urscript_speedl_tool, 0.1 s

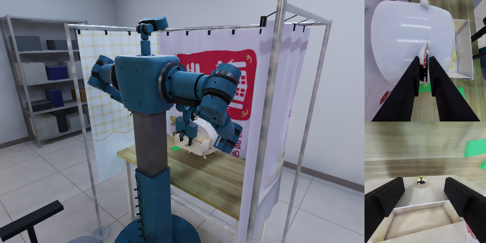R 21 592 1253, -2 97 24, -76 -18 63, 60. L 77 484 1434, 41 85 -34, -63 -1 -78, 12. Camera 750, 0 34 94, 100 0 0

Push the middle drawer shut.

speedl(in_tool([-0.059, 0.004, 0.015, 0.03, -0.23, -0.02]), a=5) # right
rq_move(43) # right
speedl(in_tool([0.000, 0.000, 0.000, 0.00, 0.00, 0.00]), a=5) # left
rq_move(230) # left
